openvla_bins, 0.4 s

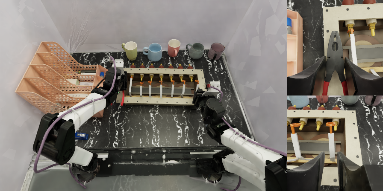R 280 -18 804, 1 -77 64, 100 2 0, 24. L -123 -77 862, 9 -48 87, 100 7 -7, 31. Camera 847, -2 -51 -86

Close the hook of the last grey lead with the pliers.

127 127 127 129 128 128 68 127 132 137 129 127 126 12
